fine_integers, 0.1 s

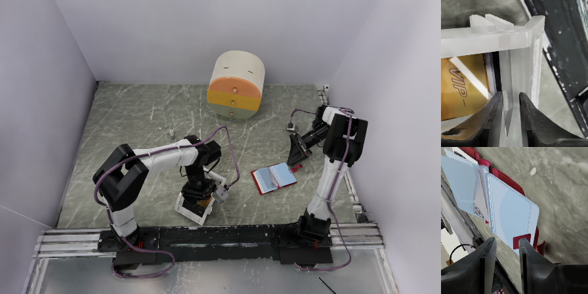R 289 -303 37, -27 74 -61, 21 -58 -79, 23. L 114 81 63, -52 -17 -84, -80 46 40, 14. Camera -175 35 938, 51 -5 -86, -3 -100 4
28944,-30272,3725,-22036,-3830,1907,2335,11418,8145,6336,13896,-21741,-1895,1396

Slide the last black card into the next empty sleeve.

28914,-30289,3701,-22041,-3837,1898,2398,11151,8124,6516,13872,-21720,-1919,1364
